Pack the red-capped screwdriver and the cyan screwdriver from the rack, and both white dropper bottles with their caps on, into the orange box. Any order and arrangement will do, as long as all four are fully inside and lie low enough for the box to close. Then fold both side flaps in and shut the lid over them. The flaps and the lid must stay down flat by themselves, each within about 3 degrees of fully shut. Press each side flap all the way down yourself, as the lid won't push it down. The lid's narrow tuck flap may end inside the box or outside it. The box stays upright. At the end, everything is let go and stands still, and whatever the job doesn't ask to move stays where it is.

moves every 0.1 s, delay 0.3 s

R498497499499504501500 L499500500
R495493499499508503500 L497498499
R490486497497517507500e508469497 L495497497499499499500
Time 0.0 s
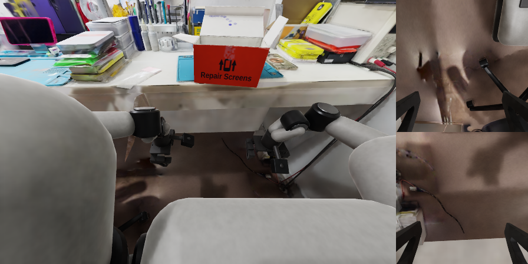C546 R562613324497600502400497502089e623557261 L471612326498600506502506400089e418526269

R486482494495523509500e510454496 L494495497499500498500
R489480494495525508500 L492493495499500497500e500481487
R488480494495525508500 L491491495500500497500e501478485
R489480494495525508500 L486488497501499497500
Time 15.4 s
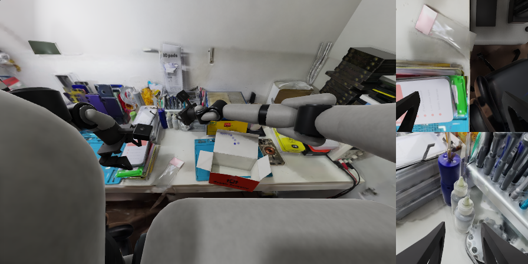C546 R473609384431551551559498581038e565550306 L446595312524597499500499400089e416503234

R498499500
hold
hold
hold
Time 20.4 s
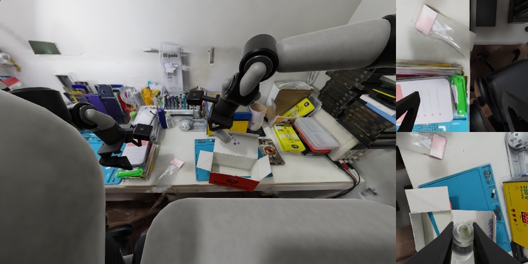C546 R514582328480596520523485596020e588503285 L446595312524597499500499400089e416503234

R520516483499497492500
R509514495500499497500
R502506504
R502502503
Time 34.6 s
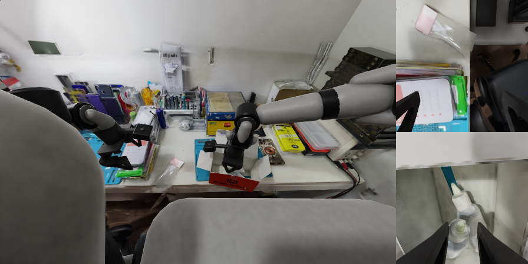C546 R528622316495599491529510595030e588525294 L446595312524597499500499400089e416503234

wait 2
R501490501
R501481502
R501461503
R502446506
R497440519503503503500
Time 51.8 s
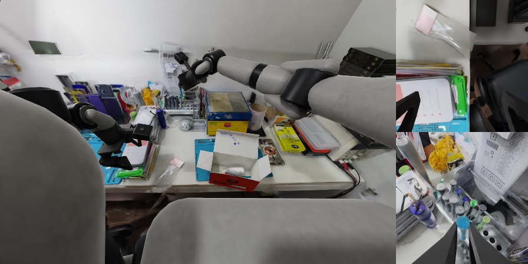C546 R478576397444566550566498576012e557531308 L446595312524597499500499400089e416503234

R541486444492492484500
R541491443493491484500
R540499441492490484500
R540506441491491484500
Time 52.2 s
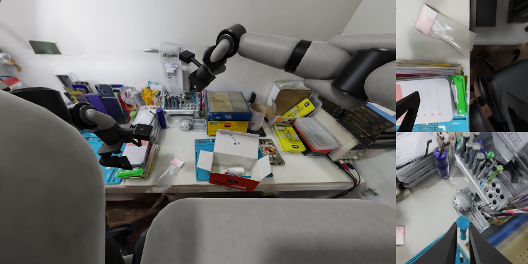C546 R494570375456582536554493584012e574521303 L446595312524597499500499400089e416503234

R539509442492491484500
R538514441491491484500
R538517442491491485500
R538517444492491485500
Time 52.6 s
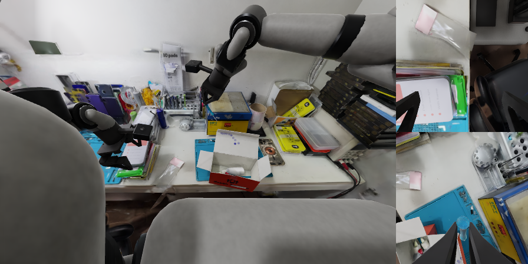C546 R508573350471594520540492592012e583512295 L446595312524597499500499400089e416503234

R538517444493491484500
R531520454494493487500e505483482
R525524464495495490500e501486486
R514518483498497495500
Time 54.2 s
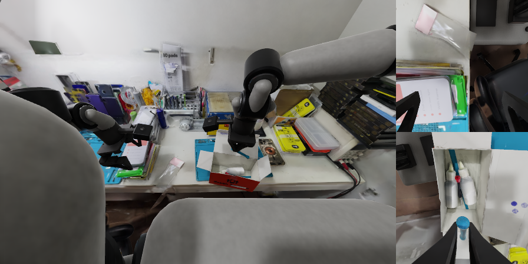C546 R529590316501600500520500598012e589505285 L446595312524597499500499400089e416503234

R500517500
R501532501
R500544498500501499500
R500548498
R498548498
R498537499
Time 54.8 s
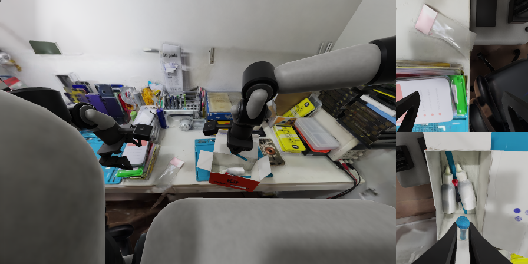C546 R529600317501600502521498598012e589510288 L446595312524597499500499400089e416503234

R499528500
R499521500
R500519502
R500516500
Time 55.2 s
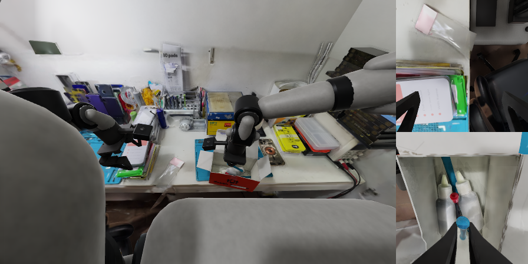C546 R529616316501600499522500598012e587520293 L446595312524597499500499400089e416503234

R500512500
R499506501501499500514
R500502502501499500512
R500500502501499500508
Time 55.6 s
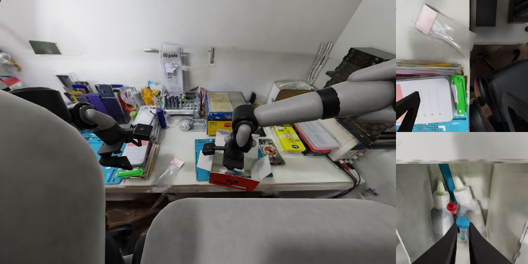C546 R529622316501600500522500598012e586523295 L446595312524597499500499400089e416503234

hold
hold
hold
hold
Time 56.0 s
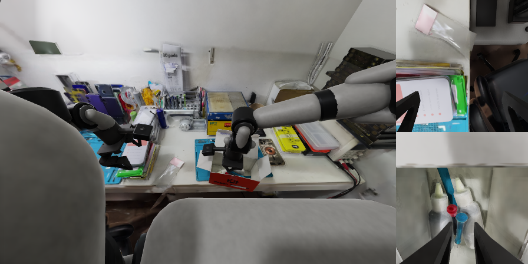C546 R529622317501600501522499598023e586524295 L446595312524597499500499400089e416503234

hold
hold
hold
R499490499
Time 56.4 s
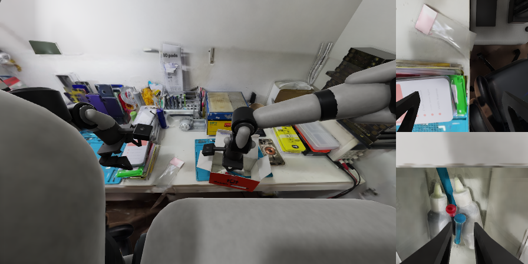C546 R529622317501600501521499598023e586523295 L446595312524597499500499400089e416503234

R499480499
R502458499
R505441500500501501500
R524440499503501507495 L504501501500500498500
R541449493503501512495 L507502502500501496500
R562466490504503515490 L516506505499503492495
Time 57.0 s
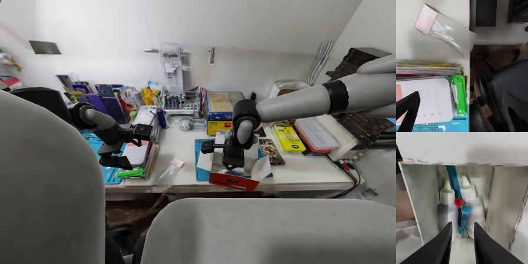C546 R528613316500600500519500598023e589518291 L446595312524597499500499400089e416504234

R569476489505504518491 L523509507499504488495
R569490487505504519492 L530512510498505484490
R568498488505504519495 L534513511498506483490
R542519494503504511495 L535514512498506482490
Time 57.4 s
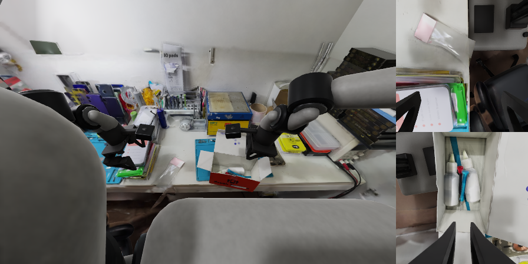C546 R547596311478598503518501598010e604504259 L452597312534594497496498400084e415506238

R518535501502504504500 L536514511498506482490
R483526501500500501500 L535514512498506482490
R473507504499499498500 L535514510498506482490
R469496510500500495500 L536514510497506481490
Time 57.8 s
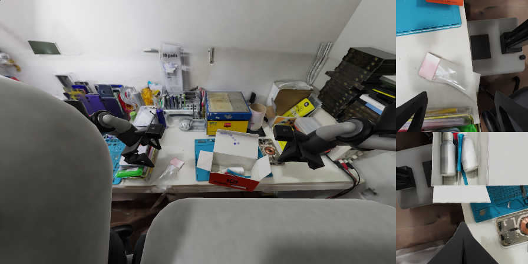C546 R565599309462592510523499597000e609504234 L463602316552585491489496401071e413511248

R463495510500499495500 L536514510497506481490
R466506509499499495500 L535513509497506482490
R471515511499499495500 L534513506497506483490
R481523507499500496500 L528510505497505486490
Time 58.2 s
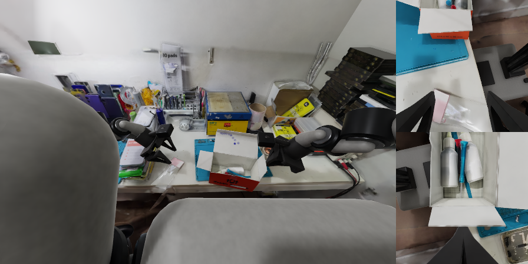C546 R554604311467594508522500598000e609506249 L478608322573567483480498402052e412524261

R491523507499501496500 L523508504498505489490
R496517503 L515504503499503492490
R500511503 L510502502499502495490
R500504502 L505500500499501498490
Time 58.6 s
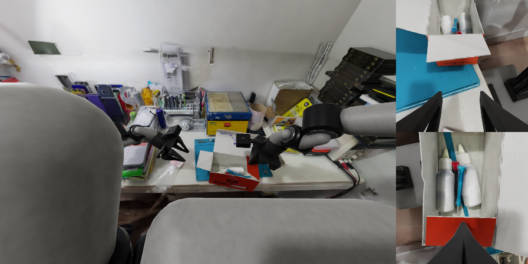C546 R545610314472596506519500598000e607509263 L488612324582553477473499404039e413536269

R501503502 L502499501500501499490
R502502503 L501498501500501499490
R502502502 L500498501500501499490
R502502502 L500498500500500499492
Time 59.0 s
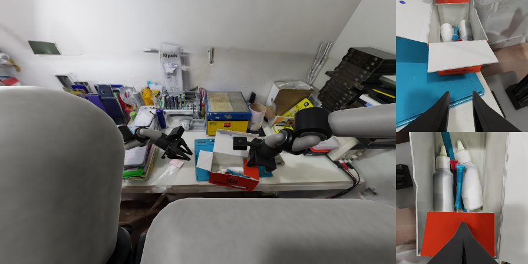C546 R545613314473596506520500598000e607512267 L491613324584548474471499404020e414540272

R502502502 L500498500500500500494
R502502503 L500498500500500500495
R502502503
R502502502
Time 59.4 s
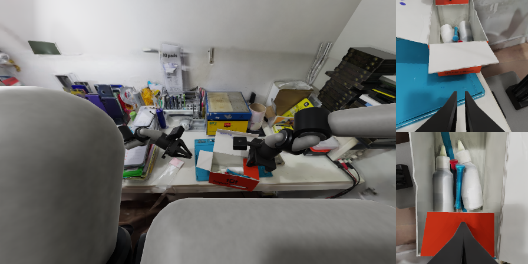C546 R545613314473596506520500598000e607512267 L491613324584547474471499404004e414541272

R502502502
R502502502
R502502503
R502502502
R503497502 L505503499
R504492502 L511506497
R509479504501500503500 L521510494
R513468506501499506500 L528514492
R522474516504499513500 L521499491501500504500
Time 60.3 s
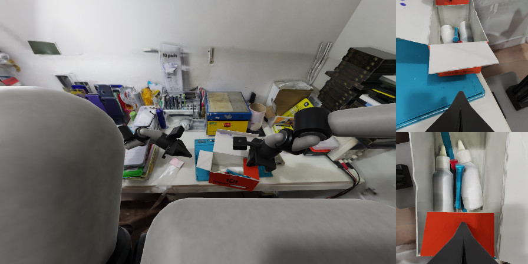C546 R545613314473596506520500598000e607511264 L493613324584547474470500404000e414541273

R526486521504498520500 L511481495503500508500
R533499524503499522500 L508469501505500511500
R532503524502499521500 L508471505506499513500
R524506524502497522500 L518479498505499513500
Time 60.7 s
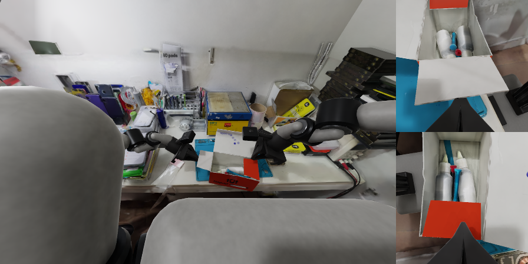C546 R549604318455589506515501599000e609508256 L502613319582550472469498405000e415541274

R520508524502497523500 L523485496506499514500
R515512526501497523500 L527494497506500515500
R511515527501497523500 L531498499506501514500
R505515526501497521500 L529510500506501515500
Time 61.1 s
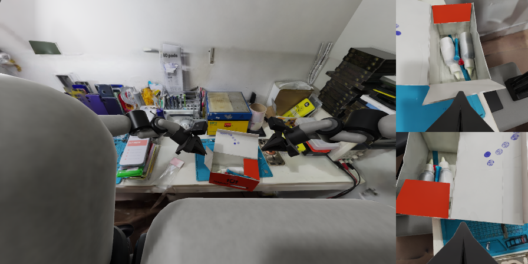C546 R561605329430571507510500599000e612515257 L507604320572566478471499404000e416531275

R501516521500497518500 L526518499506501515500
R499511515500498512500 L518520500505501512500
R499507511500500508500 L510518500504500508500
R499502506500501504500 L503515502503499505500
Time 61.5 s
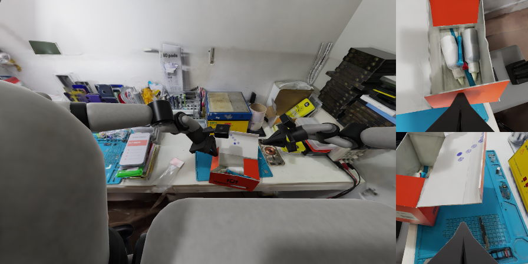C546 R565610339412548504504500600000e613529268 L517608320556581482471499404000e422531282

R501498506 L499512503502499504500
R500497503 L499506503
R501497504 L499503501
R501497504 L499503501
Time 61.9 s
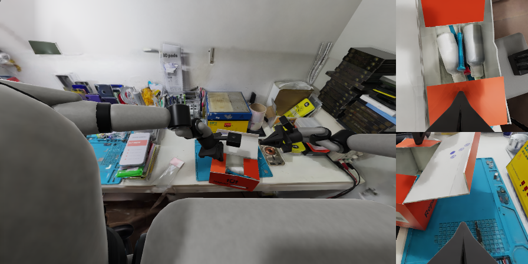C546 R564612341410543503503501600000e612536272 L520613319549586484470500405000e426533287

R500497503 L499503501
R500498502 L498503501
L498503501
L498502502
